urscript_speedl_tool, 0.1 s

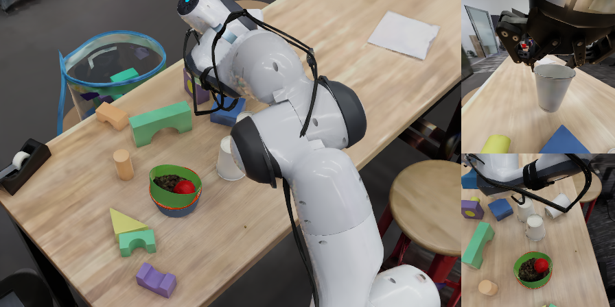R 95 1004 1133, 53 77 34, 55 -1 -83, 77. Camera 1130, 0 78 63, 100 0 0

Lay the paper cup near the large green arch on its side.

speedl(in_tool([0.013, 0.135, 0.066, 0.01, -0.70, 0.01]), a=5)
rq_move(36)
